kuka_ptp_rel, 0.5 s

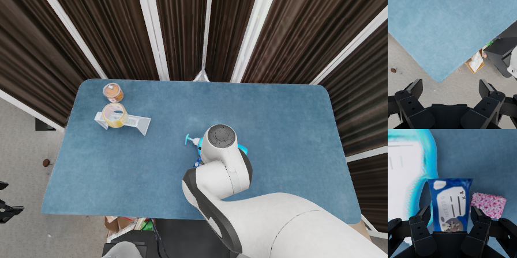R joints 2 -2 23 -151 3 147 86, 378 -70 117, -4 0 -100, -94 33 4, 62. L joints 29 -41 17 -152 12 111 34, 221 500 315, 0 -1 -100, -65 -76 0, 85. Camera 240 -5 870, 36 1 -93, 5 -100 1

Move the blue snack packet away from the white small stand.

R: PTP_REL {A1 -8.03, A2 -6.00, A3 -13.25, A4 -7.13, A5 -1.10, A6 1.04, A7 -22.94}
R: GRIP(62.6)
